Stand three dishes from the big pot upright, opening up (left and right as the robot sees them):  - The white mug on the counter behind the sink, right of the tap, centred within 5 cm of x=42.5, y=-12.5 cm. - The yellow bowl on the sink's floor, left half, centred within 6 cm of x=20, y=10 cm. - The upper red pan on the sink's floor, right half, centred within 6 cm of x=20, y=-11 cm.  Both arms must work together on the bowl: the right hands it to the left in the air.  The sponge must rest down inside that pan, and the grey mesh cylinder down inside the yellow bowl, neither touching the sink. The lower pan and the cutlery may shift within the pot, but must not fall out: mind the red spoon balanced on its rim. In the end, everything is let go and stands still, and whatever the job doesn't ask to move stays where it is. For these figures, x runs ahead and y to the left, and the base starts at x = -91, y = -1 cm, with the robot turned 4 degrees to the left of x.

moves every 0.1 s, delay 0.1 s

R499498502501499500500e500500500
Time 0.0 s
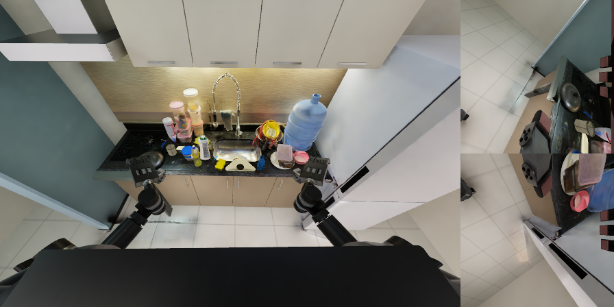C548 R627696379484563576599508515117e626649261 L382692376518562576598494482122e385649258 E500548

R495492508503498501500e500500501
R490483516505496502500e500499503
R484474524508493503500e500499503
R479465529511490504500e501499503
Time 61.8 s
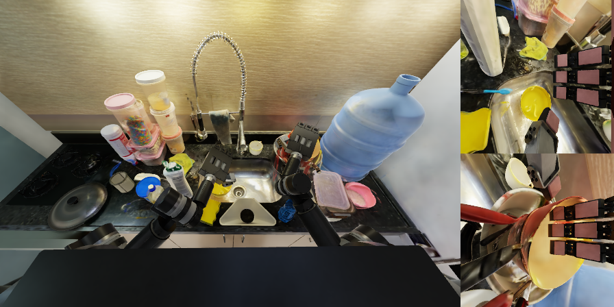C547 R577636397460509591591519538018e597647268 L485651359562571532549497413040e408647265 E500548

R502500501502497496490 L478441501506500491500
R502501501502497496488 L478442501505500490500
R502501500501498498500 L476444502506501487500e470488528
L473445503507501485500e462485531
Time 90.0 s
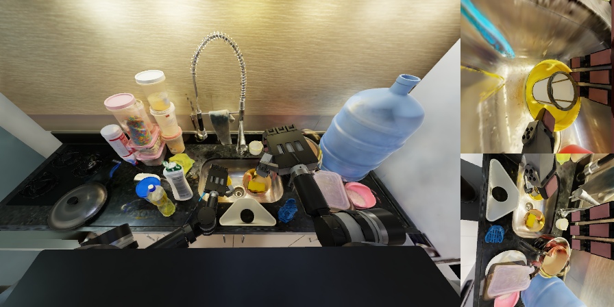C547 R537609340427548549563520575079e575644243 L487700365569559541561483422084e417646261 E500548

hold
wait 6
L500489501
L501478502501500499500
L500469501502499498500
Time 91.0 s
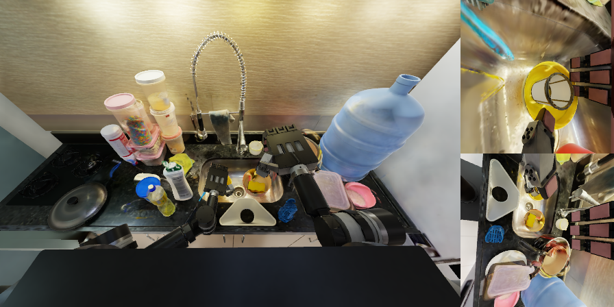C547 R537609340427548549563520575079e575644243 L487696366569559542561483422084e416646260 E500548

L499462499
L499455496501499497500
L499449493501498496500
L498449490501498497500
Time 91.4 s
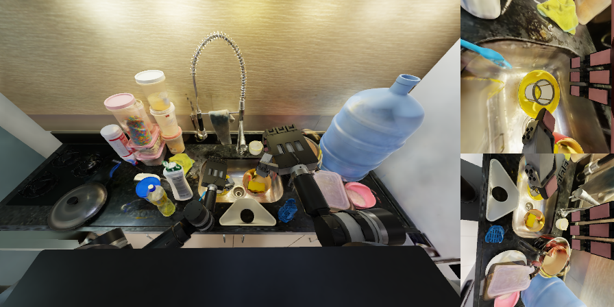C547 R537609340427548549563520575079e575644243 L487678365570556544562484423084e415648258 E500548

L498449489501498497500
L498449489500498498510
L498449489500499498510
L499458492501499497508
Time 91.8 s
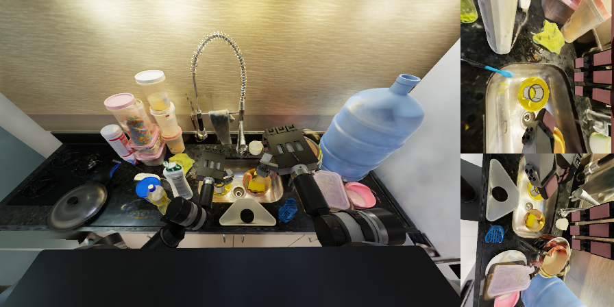C547 R537609340427548549563520575079e575644243 L485655360570554547564483425093e417647256 E500548

L500468495501499498505
L500484497e500498509
L501496499e497499508
L500499501
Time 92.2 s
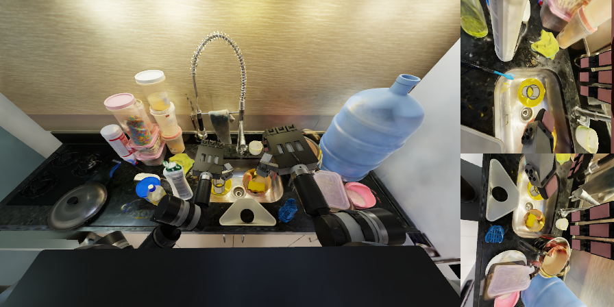C547 R537609340427548549563520575079e575644243 L485644358570553548564482425100e418646257 E500548

hold
hold
hold
hold
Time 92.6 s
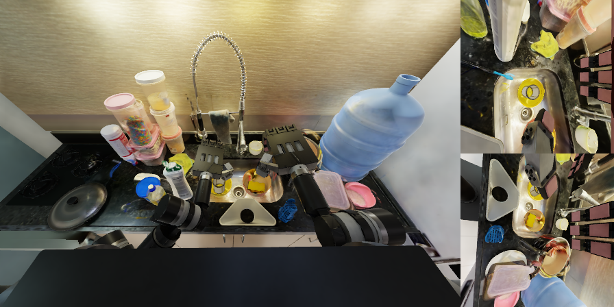C547 R537609340427548549563520575079e575644243 L485644358570553548564482425100e418646258 E500548

hold
hold
hold
hold
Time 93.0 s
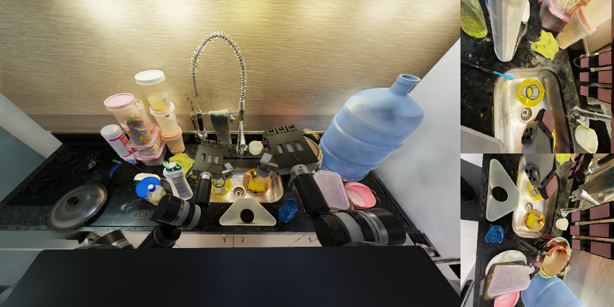C547 R537609340427548549563520575079e575644243 L485644358570553548564482425100e418646258 E500548

hold
hold
hold
hold
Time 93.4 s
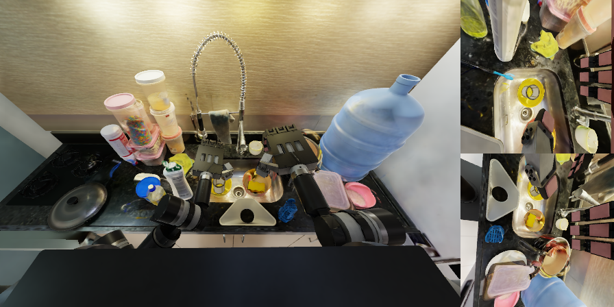C547 R537609340427548549563520575079e575644243 L485644358570553548564482425100e418646258 E500548

done
